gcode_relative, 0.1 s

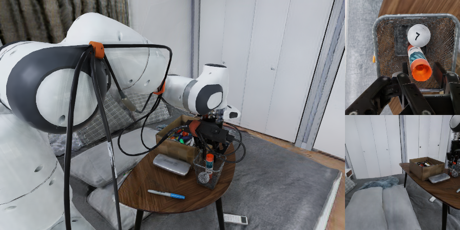R 503 -86 97, -2 0 -100, -3 100 0, 42. Camera -71 -333 592, 72 52 -45, 57 -82 -4

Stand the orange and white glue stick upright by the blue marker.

G91 G1 X0.1 Y0.5 Z-0.1 A0.0 B0.0 C0.0 S36.7
